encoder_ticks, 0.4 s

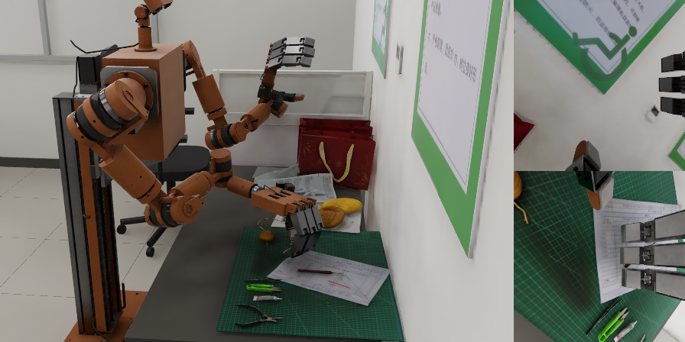R joints 125 -107 -148 -66 -67 95 74, 465 -138 45, -7 11 -99, -8 99 12, 47, tips -135 -51 132, -146 -105 130, -125 -134 129, -101 -159 116. L joints -113 -96 -158 96 -127 -122 -66, 460 401 409, 93 2 -38, 38 -2 92, 121, tips -131 38 143, -217 178 106, -191 209 105, -162 233 93. Camera 517 -1776 866, -10 93 -34, 99 10 0
3471,832,364,1292,1287,3126,2891,47,-135,-51,132,-146,-105,130,-125,-134,129,-101,-159,116,763,959,256,3138,606,665,1295,121,-131,38,143,-217,178,106,-191,209,105,-162,233,93

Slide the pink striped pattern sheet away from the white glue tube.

3474,826,363,1298,1289,3122,2892,46,-135,-51,132,-146,-105,130,-124,-134,129,-101,-159,116,761,965,255,3135,606,665,1294,121,-132,38,143,-216,178,107,-191,208,106,-162,233,93
